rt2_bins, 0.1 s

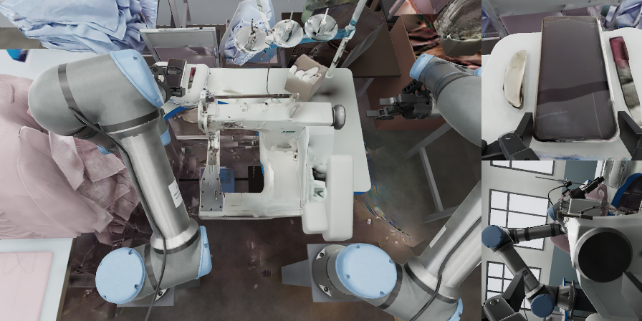R 486 -428 225, 0 100 0, 17 0 -99, 87. L 701 274 64, 70 -9 -71, -13 -99 0, 79. Camera -14 11 997, 39 -1 -92, -2 -100 0

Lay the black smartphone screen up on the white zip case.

0 128 128 128 128 128 128 0 128 128 129 128 128 128 142
